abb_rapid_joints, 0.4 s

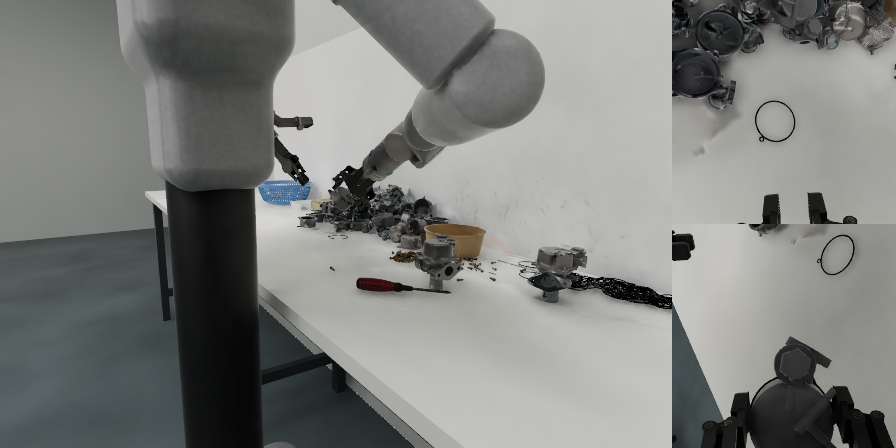R joints 39 27 -72 -93 95 34 -3, 331 155 144, 4 87 -50, 53 -44 -73, 53. L joints 8 113 43 -109 -110 3 -21, 339 391 158, 52 -39 -76, -17 -92 35, 18. Camera -156 -636 259, 49 85 -19, 86 -50 0
T_ROB_R: MoveAbsJ [38.7,27.3,-72.1,-92.8,94.7,34.2,-3.1], vmax, fine, tool0;
T_ROB_R: g_MoveTo 53.0;
T_ROB_L: MoveAbsJ [8.2,113.0,42.6,-108.9,-109.7,3.2,-21.0], vmax, fine, tool0;
T_ROB_L: g_MoveTo 18.4;

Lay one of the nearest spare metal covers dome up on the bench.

T_ROB_R: MoveAbsJ [42.4,26.0,-75.4,-95.2,89.9,37.5,-11.8], vmax, fine, tool0;
T_ROB_R: g_MoveTo 35.9;
T_ROB_L: MoveAbsJ [10.8,106.6,30.0,-104.9,-106.4,19.5,-6.2], vmax, fine, tool0;
T_ROB_L: g_MoveTo 19.7;
